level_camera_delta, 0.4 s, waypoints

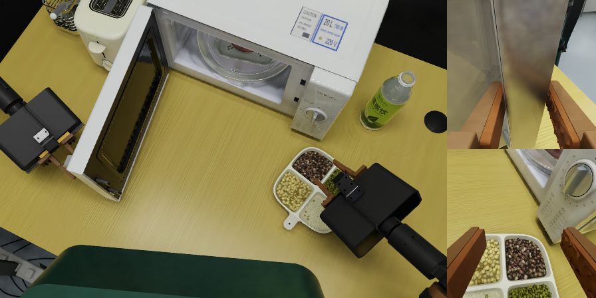R 199 734 201, -46 51 72, 72 -25 64, 43. L -285 746 217, 70 26 -67, -69 -1 -73, 21. Camera 886, 0 95 33, 100 0 0

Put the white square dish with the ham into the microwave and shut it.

R500500500500500500501 L566501476500476500496
